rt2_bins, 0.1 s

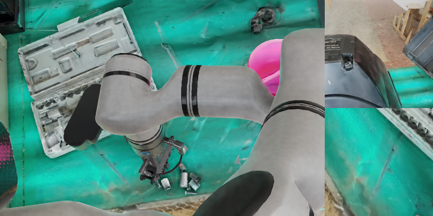R 221 -116 19, 0 0 -100, 87 -50 0, 6. L 524 219 368, 81 -13 -57, -16 -99 0, 62. Camera -31 -198 850, 40 8 -91, -11 -99 -13

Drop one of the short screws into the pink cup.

0 128 125 147 128 128 128 250 128 128 128 128 128 128 0
